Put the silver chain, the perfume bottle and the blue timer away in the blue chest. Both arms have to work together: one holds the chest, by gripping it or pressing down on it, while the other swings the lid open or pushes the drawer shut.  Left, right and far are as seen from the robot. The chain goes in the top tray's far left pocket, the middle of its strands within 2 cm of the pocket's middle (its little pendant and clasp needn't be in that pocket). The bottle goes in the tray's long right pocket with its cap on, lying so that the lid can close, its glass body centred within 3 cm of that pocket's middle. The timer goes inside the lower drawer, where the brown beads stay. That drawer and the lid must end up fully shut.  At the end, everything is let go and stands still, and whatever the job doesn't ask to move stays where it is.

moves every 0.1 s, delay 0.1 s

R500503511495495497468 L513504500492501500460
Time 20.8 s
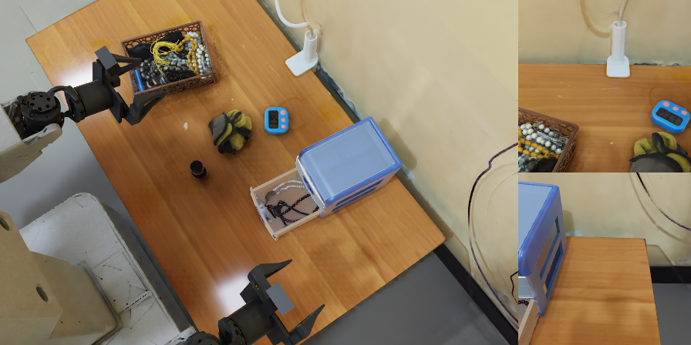C573 R518704263576538552557497418089e386691176 L446704363576538553558500418089e321691268

R499505522490491494468 L525509500483502500460
R501506528488488492481 L535506502480502498460
R502504527488488492500 L535504505481501498471
R503505525488488492500 L533507504481501499487e537513522
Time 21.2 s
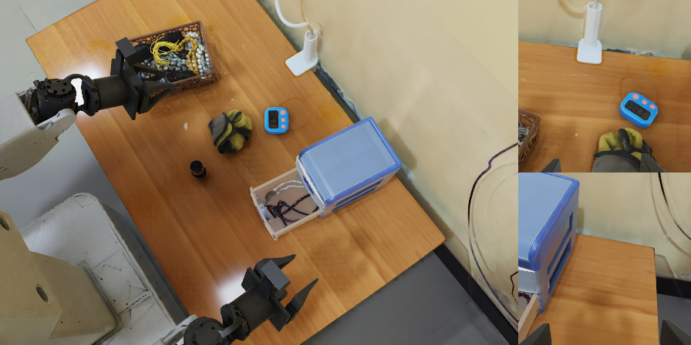C573 R519707272573540556567480428056e395692172 L457707362577549539555479419029e332695272

R502505526488488492500 L533509502480502499500e534511525
R502505526488489492500 L532509504481502500500
R502505526488489492500 L533509504481502500500
R503504526488489493500 L537508500480501499500e529506531
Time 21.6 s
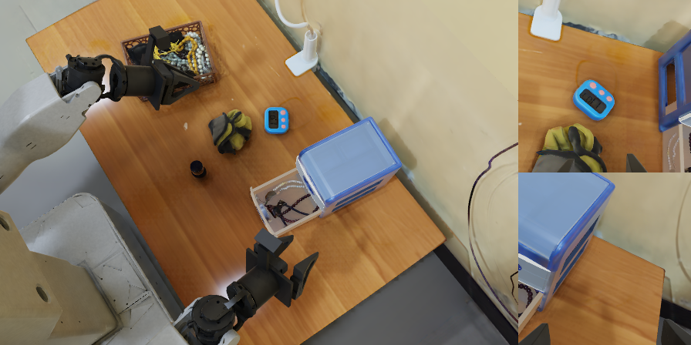C573 R518710284566543561575459447056e411694168 L471710363579558520552454428025e347699282

R504504525488489492500 L539508495480502498500e510505551
R504500516493493494500 L524507498488503500500e494503549
R503501514494494495500 L520512504489501502500e504502540
R500504517492492495500 L527511500487501501500
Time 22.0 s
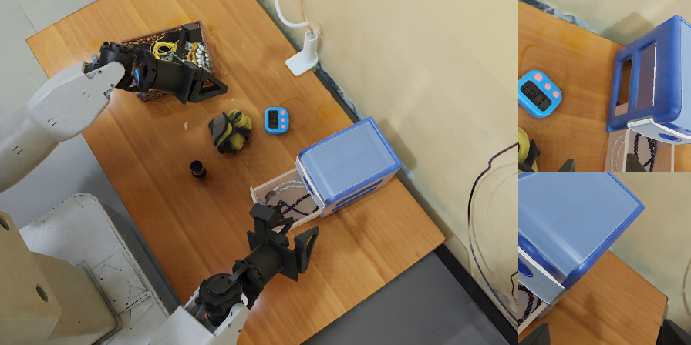C573 R520711290564544563575449459056e423694167 L481712361580560508550441436025e354701291

R498506517492492496500 L527508494488502500500
R504500516493493495500 L531504490488502499500e520499520
R505500516492494494500 L530508491487502500500e520499521
R503502517492493495500 L528510494488501501500
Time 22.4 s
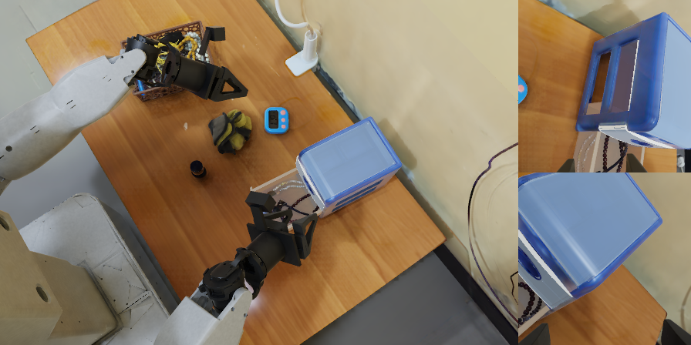C573 R519714296560549564576440475056e432693168 L494714356581558493546428448025e362700299

R501501518493493495500 L528510495489501502500
R503501517493493494500 L533507488487501500500e525497513
R503502518492493494500 L536506484486502499500e524496517
R504503518492493495500 L534509488487502500500
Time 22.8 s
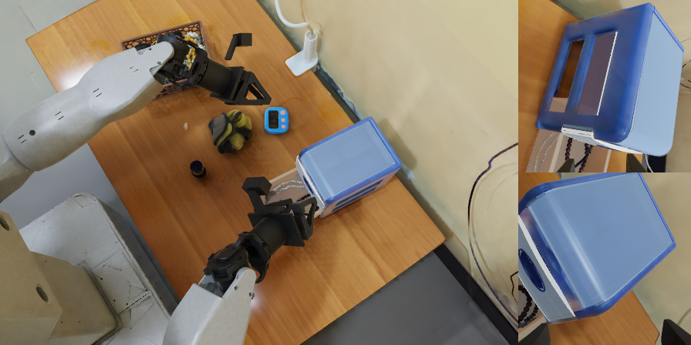C573 R519716304556552565574433490056e442692170 L507716351581556481545420460025e372699304

R504504518493493495500 L532511492488501501500
R505504517493492494500e520498512 L533510491487501501500e525493516
R504507518492492494500 L534508484488502500500e519493520
R504508518493493495500 L527511489492502500500
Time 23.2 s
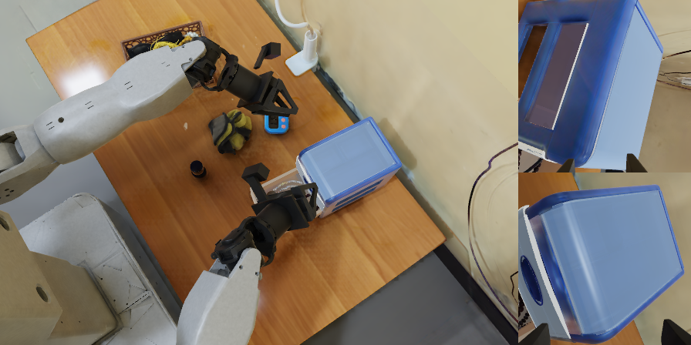C573 R520720311552556564569428507056e452691175 L522719344580551468544414475025e383696309

R503507516494494496500 L517512502494499501500
R505503511496496496500 L512511499495499501500e504495519
R505503510496496496500 L510509495497500501500e497496523
R502505510496496497500 L504513496
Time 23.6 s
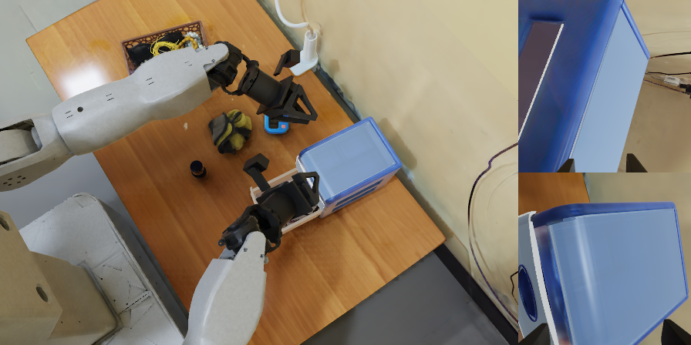C573 R522723315551558563564425517056e457690178 L528722341580548464544412480025e386694314

R501505510497496498500 L500513508
R502503508498497498500 L501510504e493497520
R501503507497497498500 L502509499e492496523
R499504507497497498500 L500509501
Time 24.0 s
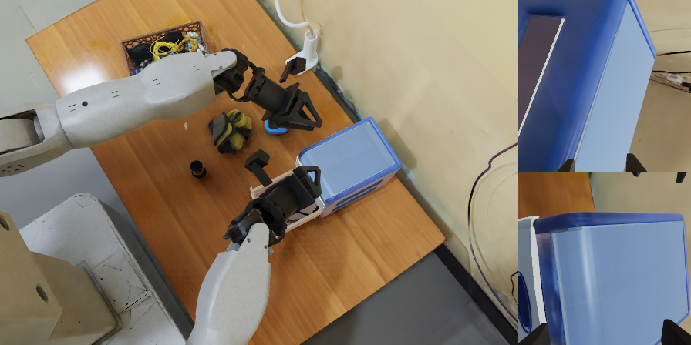C573 R523725317550560563562425522056e460689180 L529724340580548464544413480025e386694319

R500503508498497498500 L499510509
R501501506498498499500 L500508503e496497514
R499500504 L499507500e495497513
R499498503 L497505501
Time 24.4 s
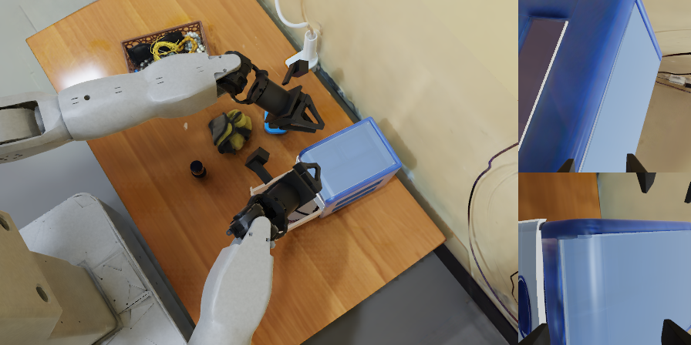C573 R523726319549561562560425527056e462689182 L530726340580549464545413480025e385692324

R498499502 L497504507
R497500502 L497504504
R497500501 L498504502
L498503501
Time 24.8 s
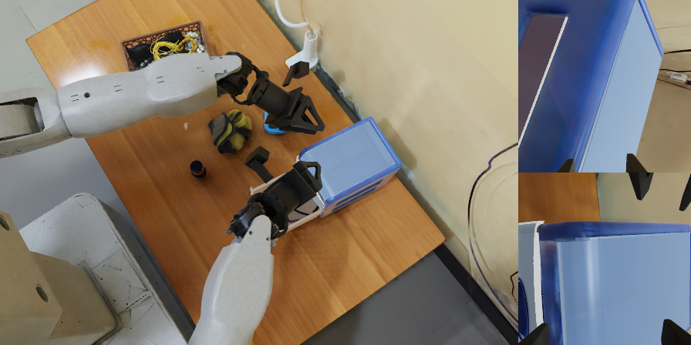C573 R523726319549561562560425527056e463689182 L530726342580549465545413480025e384692325

L498503501
L498502501
hold
hold
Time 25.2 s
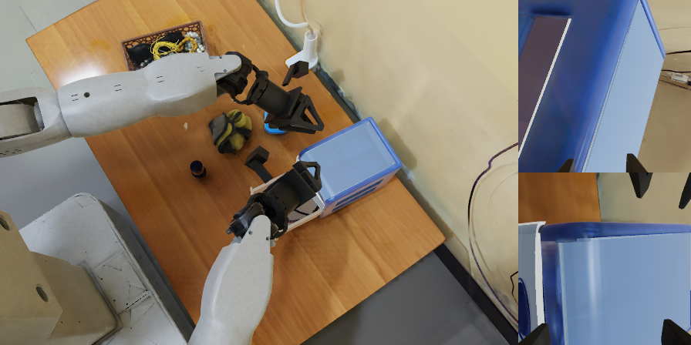C573 R523726319549561562560425527056e463689182 L530726342580550465545413480025e384692325

hold
hold
R502503502 L501511500
R504506503 L501521499
R505509504 L503520497
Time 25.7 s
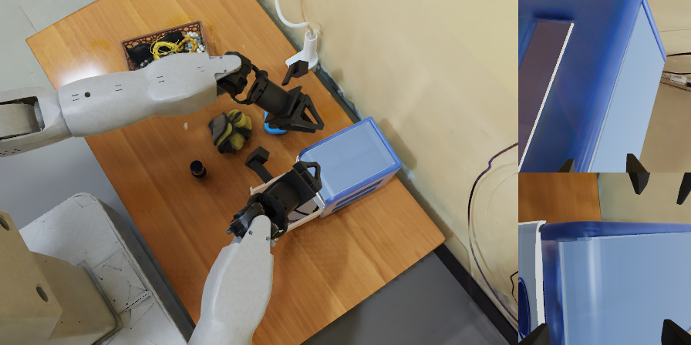C573 R524728319549561562560425527056e462689183 L530732344580550466546413480025e385692326

R505508505501499500500 L506511492e502497507
R505507506 L507502493e501497509
R505507505 L506498496
R504504504 L504498500
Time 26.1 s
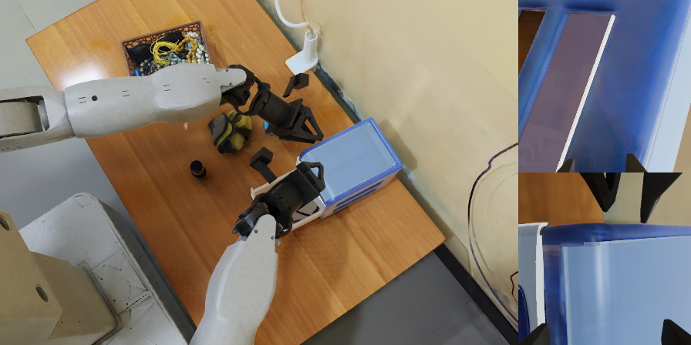C573 R526731320549561562559424527056e462689184 L531735341579551466546414479025e385691327

R501500503 L503500497
L503503496
L502504496e499498508
L500508497e497497509
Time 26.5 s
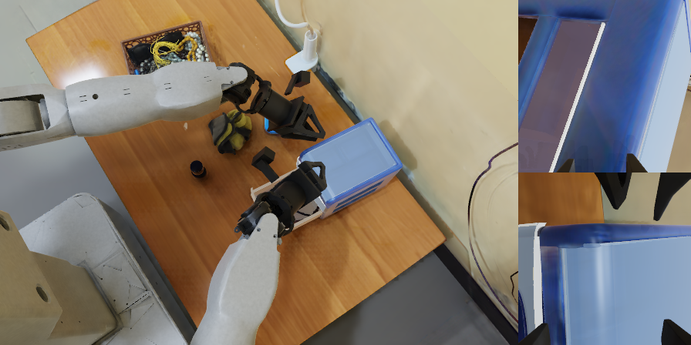C573 R526731321549561562559424527056e462689185 L532735340580550466546413480025e386691328

L498508497
L497509500
L498507498
L497507496
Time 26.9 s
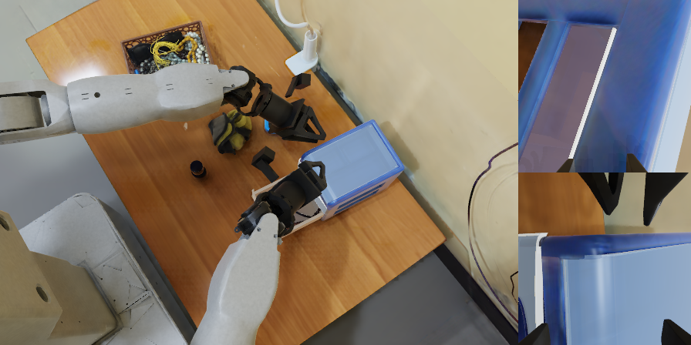C573 R526731321549561563560424527056e463689185 L532737341580549466545413480025e385690330

L496508496
L495509496e494500505
L495508497e495499507
L497504500
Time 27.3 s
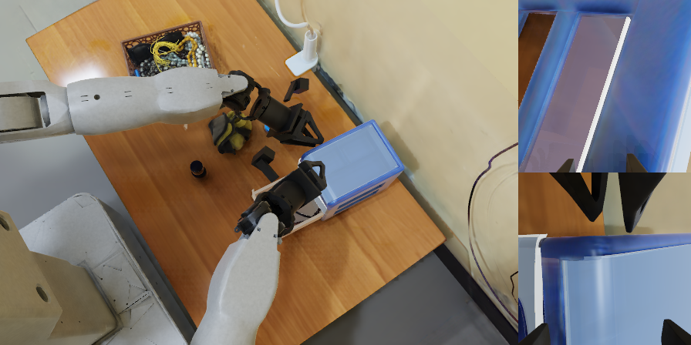C573 R526731321549561563560424527056e463689185 L530740338579550465546413479025e384690330

hold
L501498500
L502498499
L501499499
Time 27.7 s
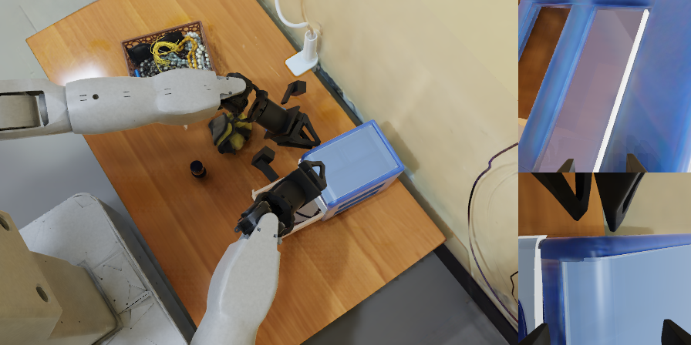C573 R526731321549561563560424527056e463689185 L530741339579550465546414479025e384690331

hold
hold
hold
L501491502
L502482505
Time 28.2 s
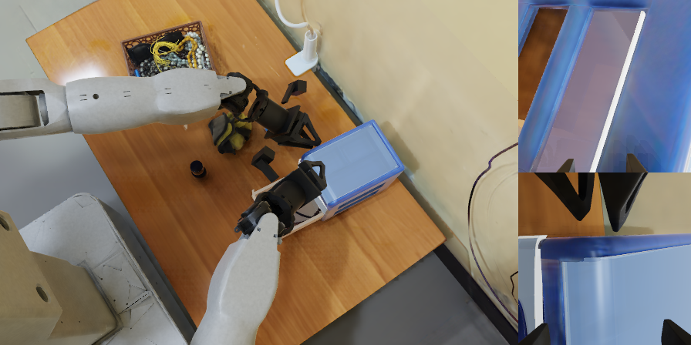C573 R526731321549561563560424527056e463689185 L530741339579550465546413480025e384690331

L500478508
L500476510
L495483511
L492488512
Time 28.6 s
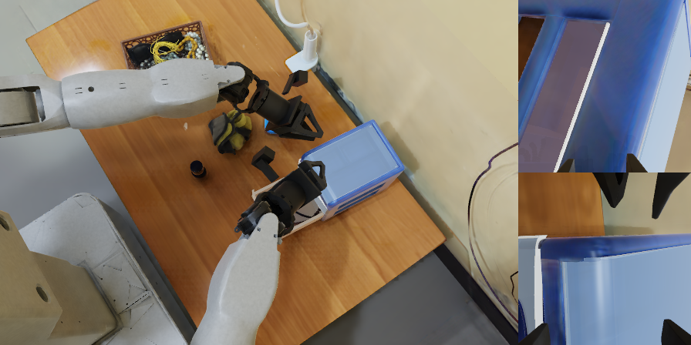C573 R526731321549561563560424527056e463689185 L530732342580550466546413480025e383690333

L493494508
L496499504e495498507
L498502500e497499504
L498502499
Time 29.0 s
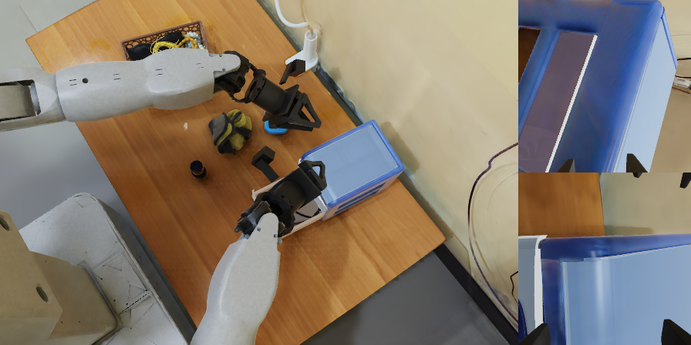C573 R526731321549561563560424527056e463689185 L528730344580550465546413480025e381689335

hold
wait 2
L506503493
L512506486
L513506486
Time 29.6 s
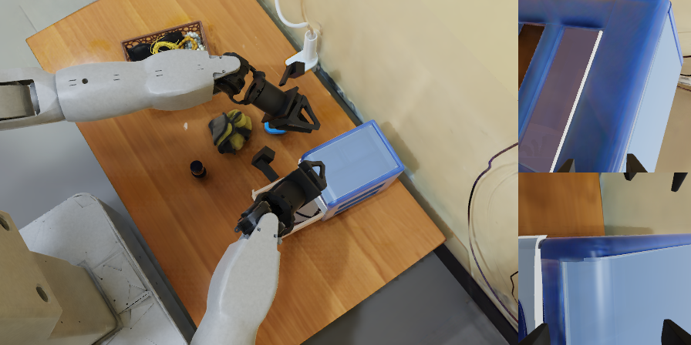C573 R526731321549561563560424527056e463689185 L529731344580550467546414480025e382689334

L512504484
L507503491
L505503496
L503503498e502497505
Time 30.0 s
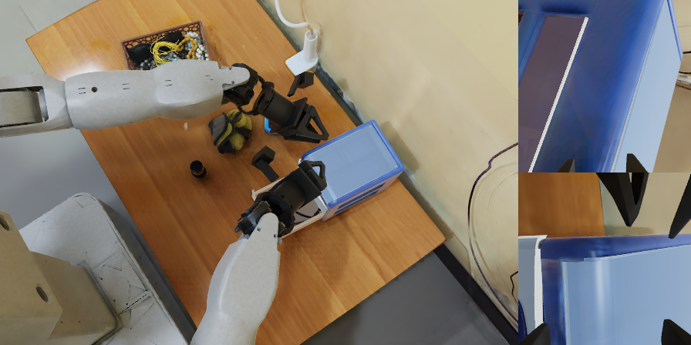C573 R526731321549561563560424527056e463689185 L533732339580550465545413480025e385689333

L502503497e501497506
L501504498
L500506500
L499510500
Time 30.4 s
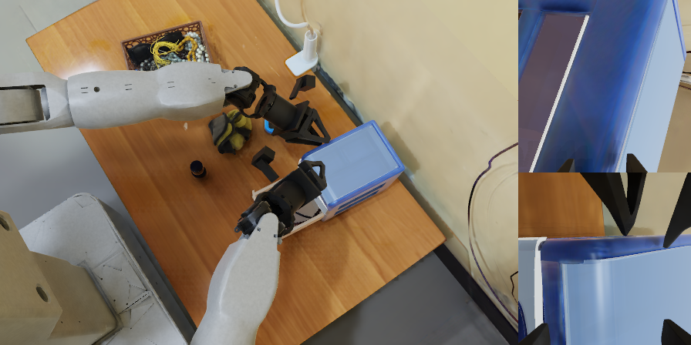C573 R526731321549561563560424527056e463689185 L534733338580549465545413480025e386689333

L498511498
L497510498
L496509498
L495511498
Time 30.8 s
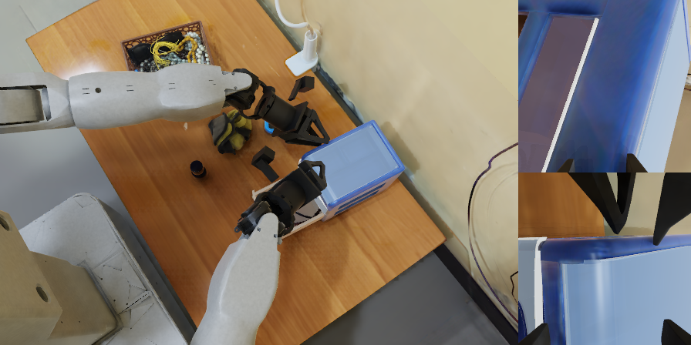C573 R526731321549561563560424527056e463689185 L534735338581548465544412480025e386689333

L495511499
L494513498
L493513498
L493513498
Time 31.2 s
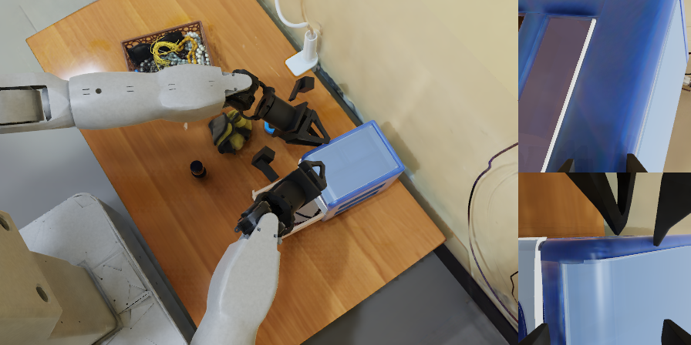C573 R526731321549561563560424527056e463689185 L534735338581547465542412481025e386689333

L493513498
L493513498
L493513498
L494512498
L494511498
L494511498
L494511498
R506503499 L494511498
R512506497500499500500 L494511498
R512506498 L494511498
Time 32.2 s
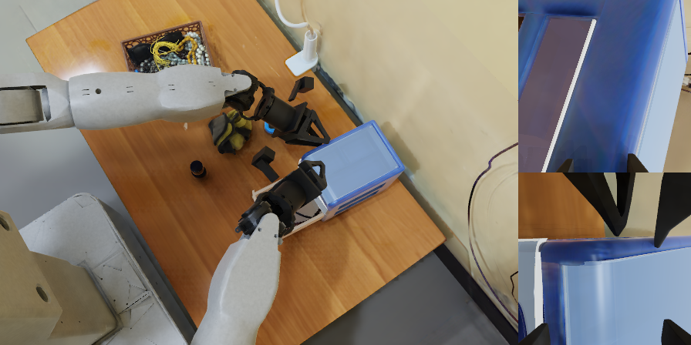C573 R527732321548561564560425528056e463689185 L534735338582546465542411481026e385689333

R510503500 L494511498
R508498502 L494511498
R507496501 L494511498
R506496500 L494511498
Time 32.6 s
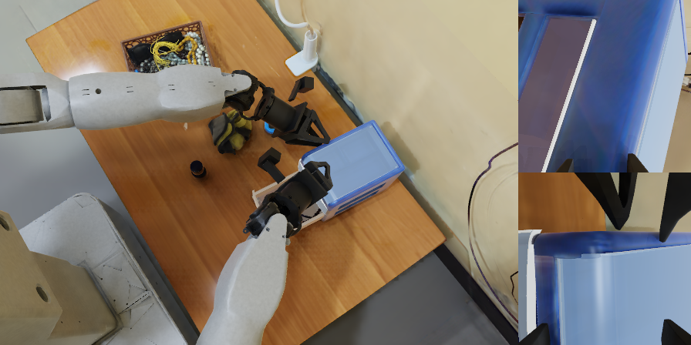C573 R529733322547562563560425528057e464689186 L534735338582546465542411481026e385689333

R506494499 L494511499
R506492500 L494511498
R506491500 L494511498
R506490501 L494511498
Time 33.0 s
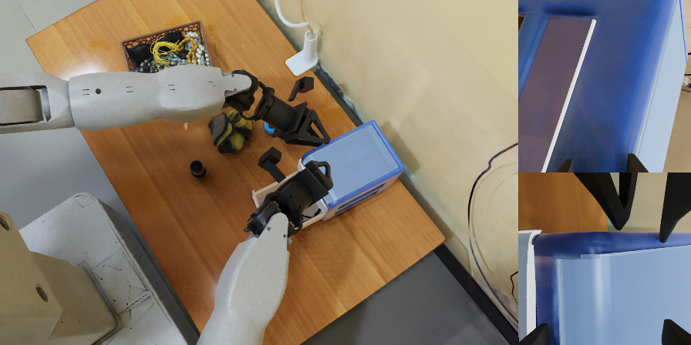C573 R529733322546562563561426529057e464689186 L534735338582546465542411481026e385689333

R505489501 L494511498
R506489501 L494511499
R506488501 L494512498
R506488500 L494511499
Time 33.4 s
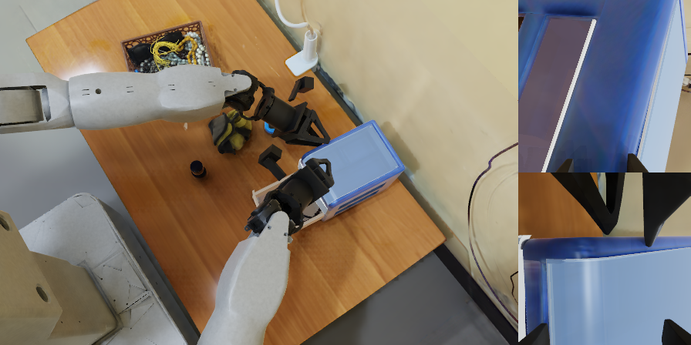C573 R529730323546562564560425528057e465689186 L534735338582546466542411481026e385689333

R506488500 L494511499
R506487500 L494511498
R506486500 L494511499
R506483500 L494511499
